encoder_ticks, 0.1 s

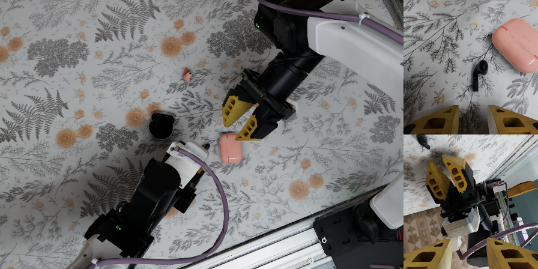R joints 10 105 75 -81 -57 84, 237 -113 144, -37 78 -51, -93 -25 28, 29. L joints -57 98 36 19 1 1, 228 -22 22, 41 -60 -68, -82 -57 0, 23. Camera 133 -6 762, 18 -8 -98, -36 -93 1
2156,3245,2899,1129,1400,3000,29,1394,3164,2453,2269,2055,2063,23

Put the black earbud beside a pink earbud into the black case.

2156,3245,2899,1129,1400,3000,29,1391,3163,2460,2277,2059,2072,22
